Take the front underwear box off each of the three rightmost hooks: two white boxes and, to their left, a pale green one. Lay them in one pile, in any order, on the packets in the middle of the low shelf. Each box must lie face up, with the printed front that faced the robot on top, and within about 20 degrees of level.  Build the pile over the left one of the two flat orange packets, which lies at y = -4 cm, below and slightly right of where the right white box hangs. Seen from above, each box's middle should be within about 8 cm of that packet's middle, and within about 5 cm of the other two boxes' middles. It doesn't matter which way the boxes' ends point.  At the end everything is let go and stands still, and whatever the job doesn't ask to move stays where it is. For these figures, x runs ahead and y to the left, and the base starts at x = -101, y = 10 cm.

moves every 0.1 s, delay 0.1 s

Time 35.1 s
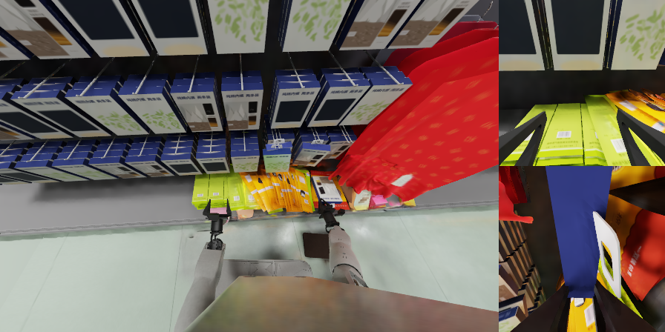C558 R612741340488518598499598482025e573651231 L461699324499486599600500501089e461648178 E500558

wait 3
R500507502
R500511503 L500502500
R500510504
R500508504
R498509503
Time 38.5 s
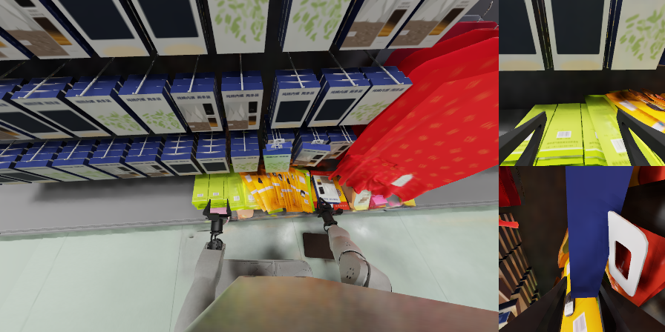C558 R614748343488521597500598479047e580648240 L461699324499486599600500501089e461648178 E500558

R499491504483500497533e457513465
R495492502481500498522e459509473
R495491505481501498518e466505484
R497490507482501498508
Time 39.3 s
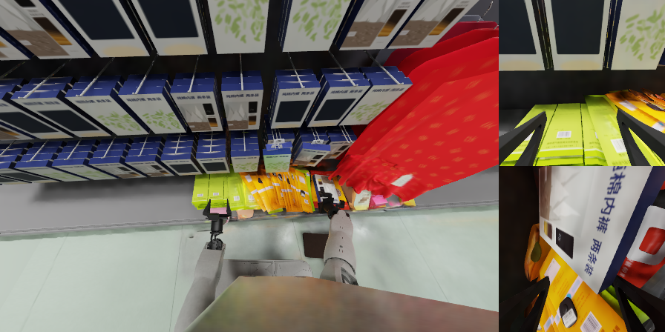C558 R614745345492567574506574433085e561650232 L461699324499486599600500501089e461648178 E500558

R500499488488500499500e501505486
R504499479490500498500 L500502499
R509496465495495495496 L500502499
R502491462501489494500
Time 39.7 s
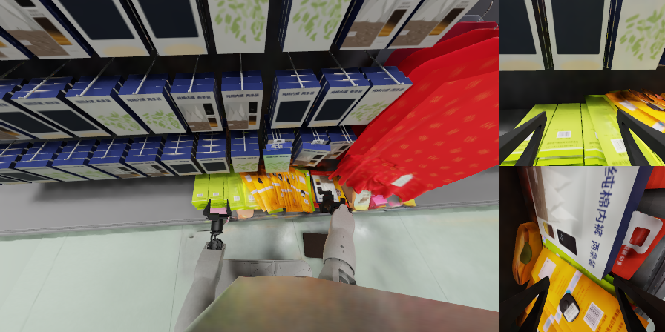C558 R614741341492575565510566425085e561651226 L461699324499486599600500501089e461648178 E500558

R500493466502489495500e519509447
R500492463501488494495e529507440
R506487458502485491495
R512480458504483489493
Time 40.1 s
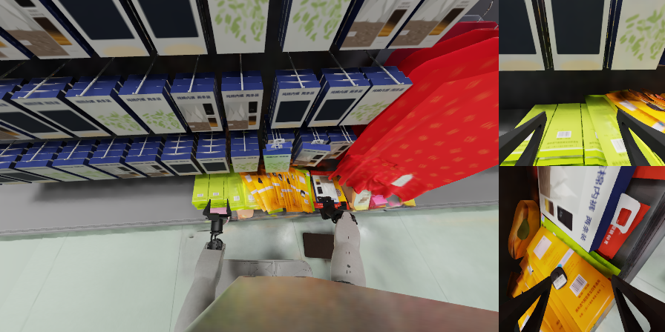C558 R610734330484572568528569433077e567652208 L461699324499486599600500501089e461648178 E500558

R505481461503482490500e541496441
R500480475503482491494e547493452 L500502500
R502477484504482490500e549491462 L500502500
R507472493505482489495 L500502500
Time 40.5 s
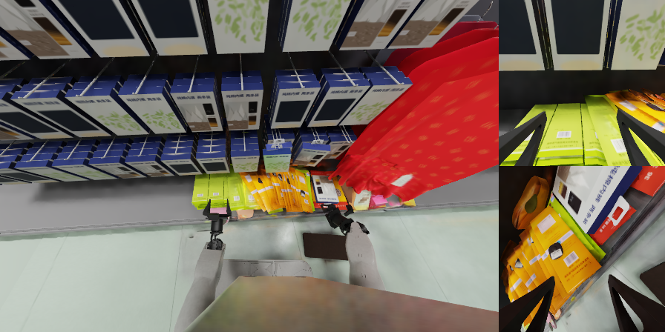C558 R608726319475571566551568447070e581650190 L461699324499486599600500501089e461648178 E500558

R506472498505483489500
R502472499504482490495 L500502500
R499472499504482491500e554484487
R499471500504482491495e559480489
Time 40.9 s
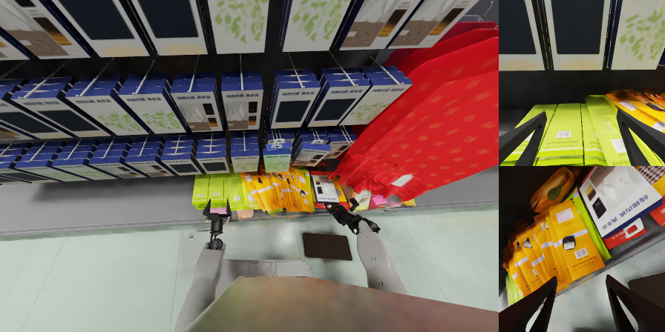C558 R607713320469569565570563467064e598646184 L461699324499486599600500501089e461648178 E500558

R501469499505481490500e562477492
R502465500505480489495e562475496
R500462503506479488500e561472500
R498462504506479488500e560470505
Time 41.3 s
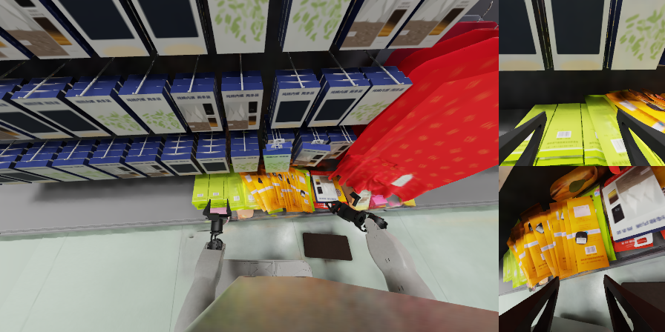C558 R606702320462569562582556488057e617638182 L461699324499486599600500501089e461648178 E500558

R498462504506479488500e559468508
R498462504505479488500e558465512
R498461504505478488500e557463516
R497460505506478488494e555460519
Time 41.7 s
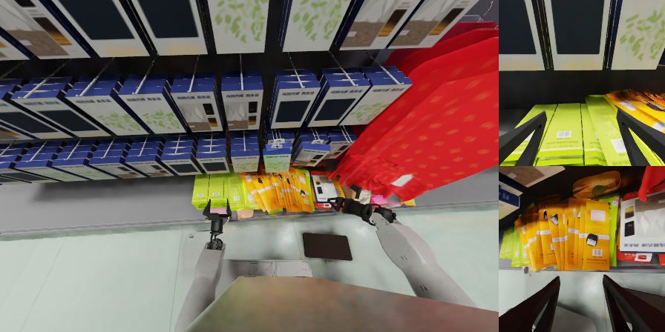C558 R604690321456570556588546512057e635627185 L461699324499486599600500501089e461648178 E500558

R497460506506478488494e553458522 L500502500
R497461507506478488500e550457525
R496461508507477488500e547455528
R497460510507477488500e544454531
